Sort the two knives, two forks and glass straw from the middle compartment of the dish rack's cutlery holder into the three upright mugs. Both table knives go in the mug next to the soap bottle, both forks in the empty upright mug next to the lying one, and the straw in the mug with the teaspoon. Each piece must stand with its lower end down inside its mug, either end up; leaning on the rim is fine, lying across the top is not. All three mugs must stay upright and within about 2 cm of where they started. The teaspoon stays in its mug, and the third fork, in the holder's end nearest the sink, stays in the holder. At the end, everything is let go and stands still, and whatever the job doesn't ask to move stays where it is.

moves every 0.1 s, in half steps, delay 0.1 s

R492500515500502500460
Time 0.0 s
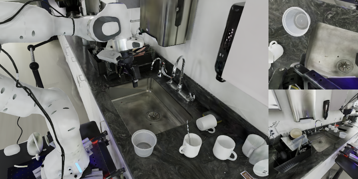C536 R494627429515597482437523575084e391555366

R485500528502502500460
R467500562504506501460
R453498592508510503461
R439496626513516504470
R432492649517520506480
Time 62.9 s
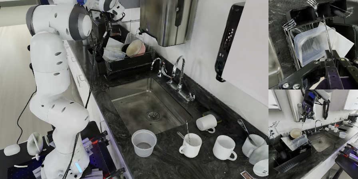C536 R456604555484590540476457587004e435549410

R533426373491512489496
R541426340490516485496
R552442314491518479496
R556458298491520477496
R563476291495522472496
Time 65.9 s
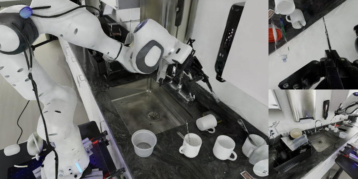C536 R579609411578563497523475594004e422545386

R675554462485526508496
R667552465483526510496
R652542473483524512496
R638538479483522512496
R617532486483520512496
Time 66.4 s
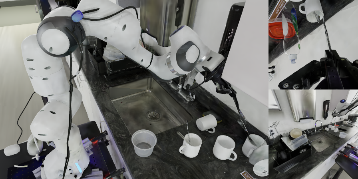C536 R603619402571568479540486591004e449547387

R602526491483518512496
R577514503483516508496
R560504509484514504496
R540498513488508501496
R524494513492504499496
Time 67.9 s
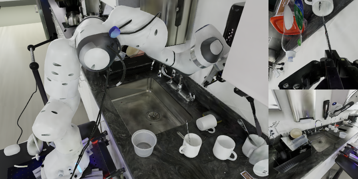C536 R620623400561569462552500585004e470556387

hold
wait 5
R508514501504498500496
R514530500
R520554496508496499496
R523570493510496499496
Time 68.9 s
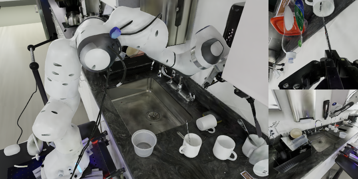C536 R621625400561570463552500585004e471557387

R523582491512494497496
R521586489512494497496
R515582490512494499496
R509578489512496499496
R503560490510496499496
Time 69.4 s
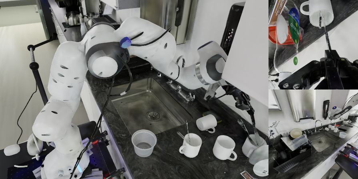C536 R625639398562571468550495587004e477561385

R497546490508496497496
R493526495506498497496
R492512497
R492502499
R492500499
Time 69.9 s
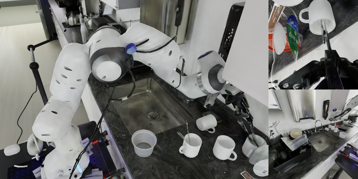C536 R626647397563572470549493587004e480563384

R492500499
R492500497
R491498495
R492496497
R492494499
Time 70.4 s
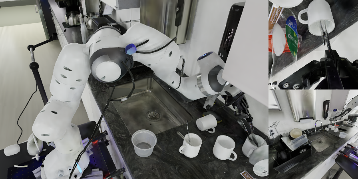C536 R626648397563572472549491587004e480563384

R492494501
R494496503
R496498502
hold
hold
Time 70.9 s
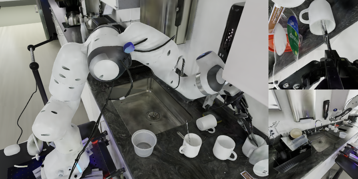C536 R624647397564572472549491587004e478562384

hold
hold
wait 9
R502502500500500500540
R502502500500500500540
R502502500500500500540
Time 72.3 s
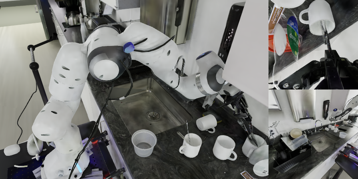C536 R624647397564572472548491587009e478562384

R502502500500500500536
R502502500500500500527
R502502500500500500518
R502502500500500500509
hold
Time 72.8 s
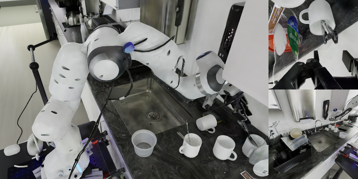C536 R624647397564572472548491587045e478562384

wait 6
R489488505500496500500
R475478511500492502500
R438466522497484504500
R401456530495476507500
R352456544493470511500
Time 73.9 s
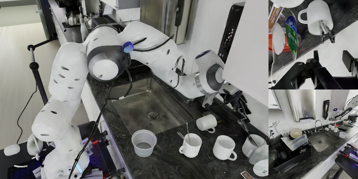C536 R622644399565572474544493589045e474559384

R317460553492466513500
R296468559490464515500
R286474563490464515500
R285480567490464515500
R289482568490464513500
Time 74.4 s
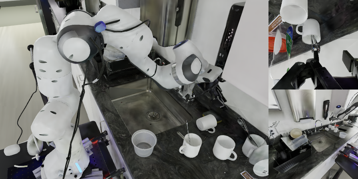C536 R598639412564575484526499597045e456550387

R295484574491462511500
R302484579493462509500
R311484584495462509500
R317482585495462507500
R325480588497462506500
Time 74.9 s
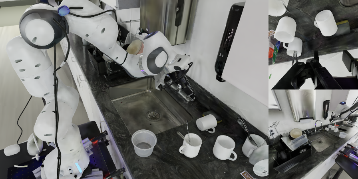C536 R563637433560580496499506600045e428545391

R329482588499462506500
R334482591499462506500
R338484593499462506500
R343484596501462506500
R347486597501462506500
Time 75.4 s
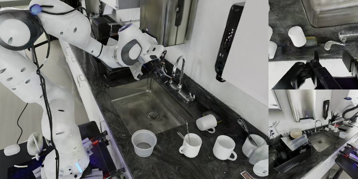C536 R535635456557582509474508596045e410546386

R351486601503460508500
R355488602503460508500
R358488606503460508500
R360488608503460508500
R361488612505460505500
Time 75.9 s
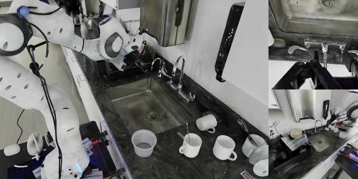C536 R512633476552583521453507588045e404548379

R363486616505460505500
R366484619505458505500
R368484623505458507500
R369488627505458509500
R371490633507458509500
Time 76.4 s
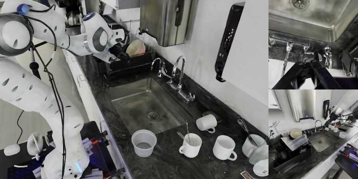C536 R484631500543583536430505571045e406547377

R372492635507456509500
R370494637507456509500
R370496637507456507500
R368498639509456507500
R368500637509456507500
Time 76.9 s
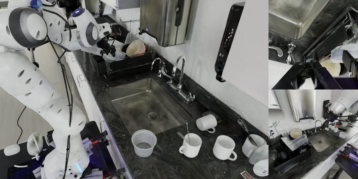C536 R458630523531582548414503550044e413546384

R370504635509454507500
R380508626507456505500
R390512618506458503500
R406518606506462503500
R419522597506466503500
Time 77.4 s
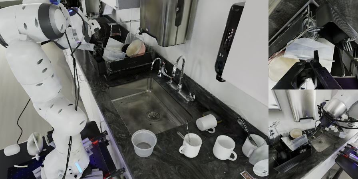C536 R435632544515581557404500527045e421545397

R440528582504470503500
R454530572504474503500
R473528558504480503500
R484524546504484501500
R492514531502490502500
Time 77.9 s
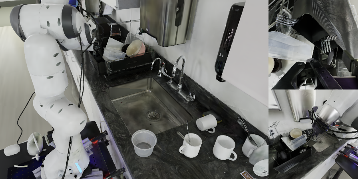C536 R426637554506580559401498513044e429548408

R496504521502492500500
R498496514
R499494508
R499494506
R499496504
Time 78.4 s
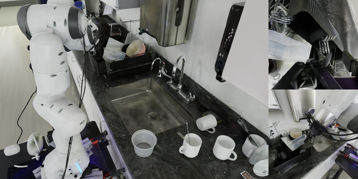C536 R426638556505580559401497511045e432549411

R500496504
R502498504
R504500501
hold
hold
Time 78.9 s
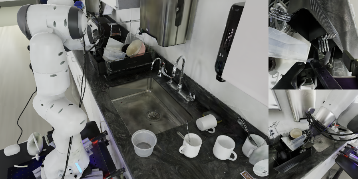C536 R426638557504580560400498510045e432549411

hold
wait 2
R500500504500498500500
R503502510500494500500
R504504516500490498500
R504504514500492500500
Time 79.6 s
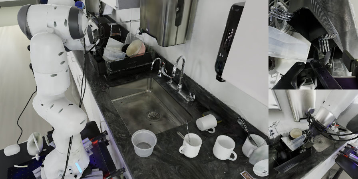C536 R426638558504580560400499507044e432549412

R506506515500492500500
R508510515500492498500
R508510513500492498500
R508512513500492498500
R508512515500492498500
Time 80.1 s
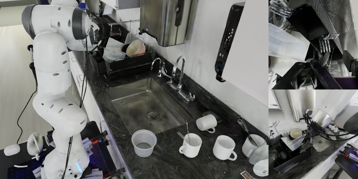C536 R426640559502580560400500502044e434550414

R508510513500494500500
R508510515
R508512515
R506510513
R506512513
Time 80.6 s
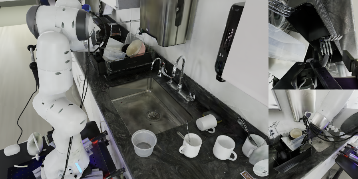C536 R427643561500580560400500499044e436551417

R504512514
R501512512
R501514512
R499514512
R499512512
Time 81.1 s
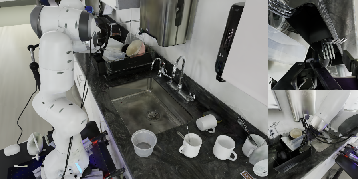C536 R427645563499580560400501498044e437552419

R499512512
R499514512
R501510512
R501506510
R501500508
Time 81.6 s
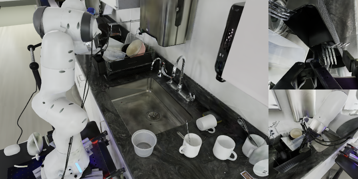C536 R427648564499580560400501498044e438554422

R501496506
R500496504
R500496502
hold
hold
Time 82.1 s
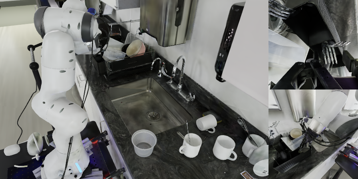C536 R427648565500580560400501499044e439554422

hold
hold
R500502500500500498460
R500502500500498498460
R500500500500500500460
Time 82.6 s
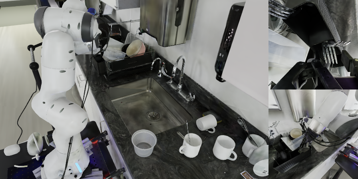C536 R427648565500580560400501499031e439554422

R500500500500500500468
R500500500500500500478
R500500500500500500478
R500500500500500500478
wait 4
R499484490496500500490
R500468482490500499490
R500436468490500499490
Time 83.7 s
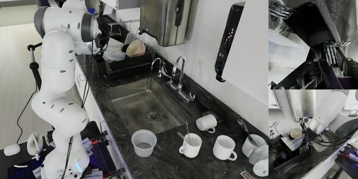C536 R427648565500580560400500499022e438553421

R501404456492498499490
R503384443494498497490
R504376433495498495490
R503388429495498495490
R503402429495498495490
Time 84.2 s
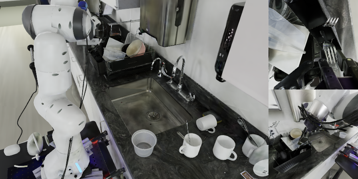C536 R427628561498581559400498499022e432549412

R504424433493500495490
R507442439493500495490
R506462449493500495490
R507474457496498497490
R508490465496498497490
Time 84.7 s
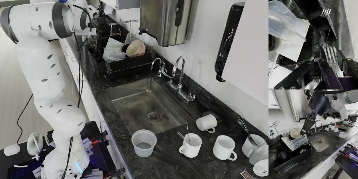C536 R426615555499581559400500499022e424546402

R510500470
R509508473494500499490
R509510475494500499490
R507510475
R507508477
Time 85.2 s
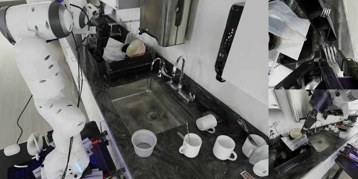C536 R426613554500581558400500499022e422546400

R505506479
R502504484
R499502490
R496502497
hold
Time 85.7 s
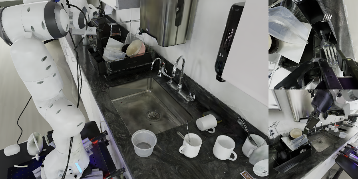C536 R427614551500582557400501499022e421545398

hold
R500500504
R500500504
R500500504
R499500504
R499500504
R499500504
R499500504
R499500504
R499500504
R499500504
R499500504
R499498504
R499498504
R499496504
R499496504
R499498504
hold
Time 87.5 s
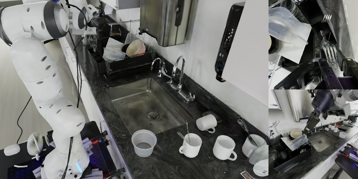C536 R427614551500582557400501499022e421545398

hold
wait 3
R501486490500502500490
R504472479500504500490
R518456447500512502490
R534446413496518502490
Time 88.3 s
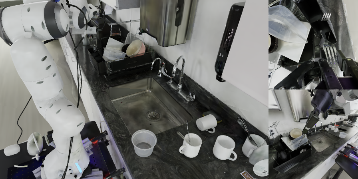C536 R427612551499582558400499500021e419546396

R559446370494522501490
R577452337492526501490
R590466318494528501490
R597478309494528501490
R602490310494528503490
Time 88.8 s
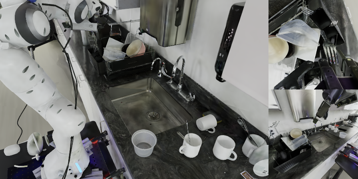C536 R440603531505584554401496515021e409547381

R604498314494528503490
R605504320497528504490
R605508324497528504490
R606512330499528504490
R610516333498530502490
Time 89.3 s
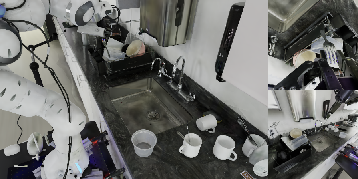C536 R461601502511586551406493532021e399552364

R615518335498530500490
R619522336496530499490
R621524338496530499490
R624526342496530497490
R622530346496530497490
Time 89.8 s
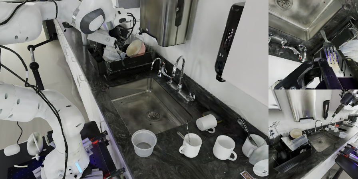C536 R483603477519585548414491550021e392558357

R622534348496530497490
R623536352496532497490
R625536356498532496490
R628538361499532494490
R630540365499532492490
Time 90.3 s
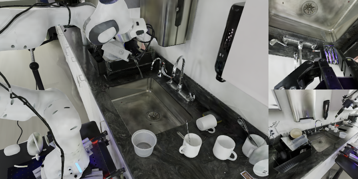C536 R505607455528585544424492564021e388559359

R631546369499532492490
R633550371499532492490
R633554373499532492490
R635556372499532492490
R633558373499532492490
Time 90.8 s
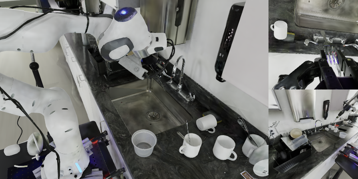C536 R531613430542582539441492580021e393554365

R633560373499532492490
R631560373499532492490
R633560373499530492490
R632556375499528494490
R628554377499526494490
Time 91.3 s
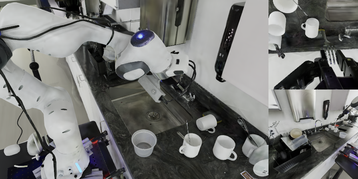C536 R554623407553579530458494591021e408548370

R619548391501524496490
R611544404501520496490
R597536420501514496490
R588530429500512496490
R571522441500508498490
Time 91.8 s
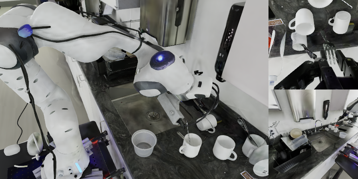C536 R572631388559577524470493595021e425545373

R560516450500506498490
R546510464
R533506474
R520504485
R511504493
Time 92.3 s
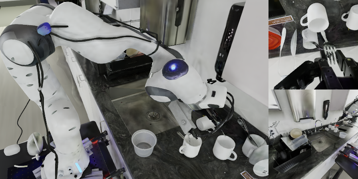C536 R580633381560577522473494596021e434545375

R506502497
hold
hold
hold
R500504498
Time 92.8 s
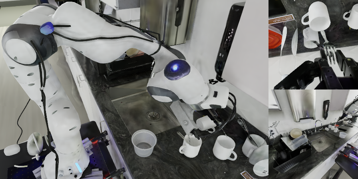C536 R581633381560577522473494596021e435545376

hold
hold
hold
hold
hold
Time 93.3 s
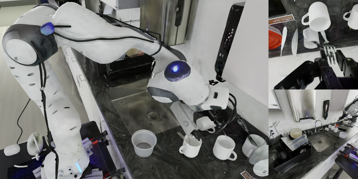C536 R581633381560577522473494596021e436545376

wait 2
R508510501498500502490
R516522502
R525542505497500504490
R529558508495500505490
R531570508493500507490
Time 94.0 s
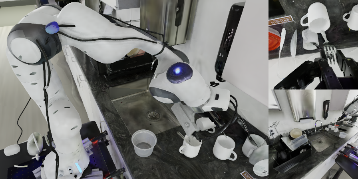C536 R582636382559577523472493596021e439545378

R533574508493500507490
R535574506491500507490
R535572504491500505490
R529568503493500505490
R522564501493500505490
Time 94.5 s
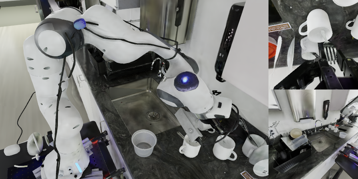C536 R587650384556581521472495596021e451548387

R516552502495500505490
R512540503
R508524499
R506514497
R503506494
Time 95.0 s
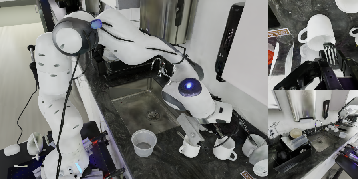C536 R589657386554582519471497596021e457550393

R501502494
R499502494
R497502494
R497504494
R498502496
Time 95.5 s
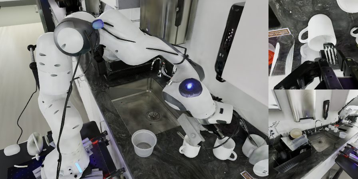C536 R590657385554582519471497596021e458550393

hold
hold
hold
hold
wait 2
R498500498500500500524
